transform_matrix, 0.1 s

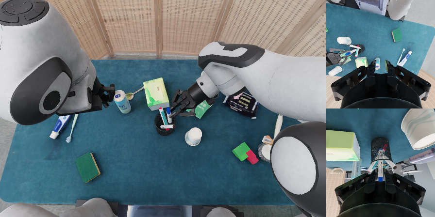R 416 -30 136, -46 71 -54, -87 -49 9, 15. L 352 194 342, 1 1 -100, -24 97 1, 30. Camera 149 -14 852, 37 3 -93, 7 -100 0
right matrix: 0.202 -0.865 -0.458 0.416 -0.505 -0.493 0.709 -0.030 -0.839 0.088 -0.536 0.136; gripper: 0.015
left matrix: -0.971 -0.238 0.006 0.352 -0.238 0.971 0.013 0.194 -0.009 0.011 -1.000 0.342; gripper: 0.030

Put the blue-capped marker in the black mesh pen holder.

right matrix: 0.214 -0.862 -0.460 0.413 -0.523 -0.498 0.692 -0.034 -0.825 0.092 -0.557 0.124; gripper: 0.000
left matrix: -0.971 -0.238 0.006 0.352 -0.238 0.971 0.014 0.194 -0.010 0.012 -1.000 0.342
